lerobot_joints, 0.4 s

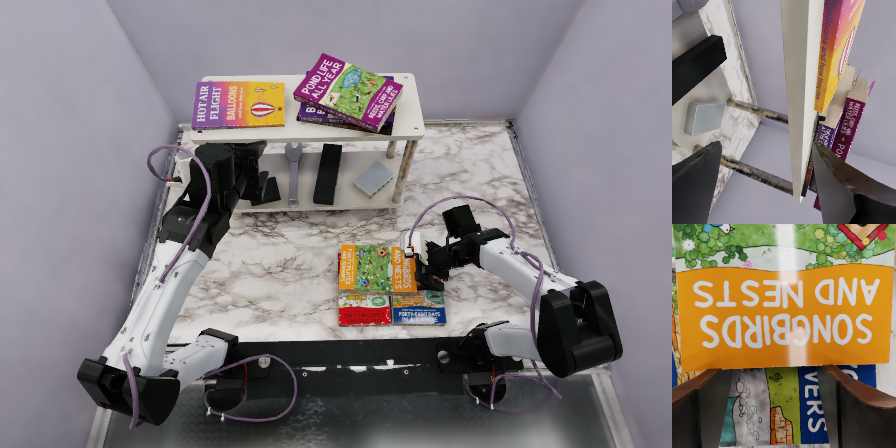R joints 13 74 37 -37 -38 -65, 200 -175 48, 5 65 -76, 100 -9 -2, 65. L joints -18 64 70 -30 -12 -94, 349 195 340, 91 -7 -40, 40 -6 92, 66. Camera -146 52 945, 49 -2 -87, -3 -100 0
{"right_j1.pos": 13.3, "right_j2.pos": 74.0, "right_j3.pos": 37.2, "right_j4.pos": -36.9, "right_j5.pos": -37.8, "right_j6.pos": -64.9, "right_grip.pos": 75, "left_j1.pos": -17.9, "left_j2.pos": 63.6, "left_j3.pos": 69.8, "left_j4.pos": -29.8, "left_j5.pos": -12.0, "left_j6.pos": -94.0, "left_grip.pos": 76}

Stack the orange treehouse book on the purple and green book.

{"right_j1.pos": 23.1, "right_j2.pos": 78.7, "right_j3.pos": 39.5, "right_j4.pos": -27.1, "right_j5.pos": -35.1, "right_j6.pos": -54.1, "right_grip.pos": 75, "left_j1.pos": -14.3, "left_j2.pos": 60.3, "left_j3.pos": 57.5, "left_j4.pos": -22.3, "left_j5.pos": 13.1, "left_j6.pos": -80.6, "left_grip.pos": 100}
